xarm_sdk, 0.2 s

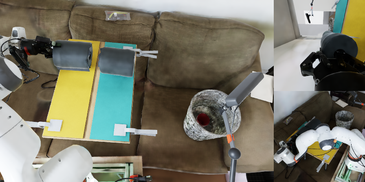R 576 107 662, -2 -100 0, -1 0 -100, 46. Camera 3 -204 1413, 43 -6 -90, -1 -100 6
arm.set_servo_cartesian([575.8, 107.1, 661.7, -90.1, -0.3, 178.6])
arm.set_gripper_position(448)

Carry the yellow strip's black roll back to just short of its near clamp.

arm.set_servo_cartesian([543.2, 110.3, 663.1, -89.9, -0.1, 178.7])
arm.set_gripper_position(64)
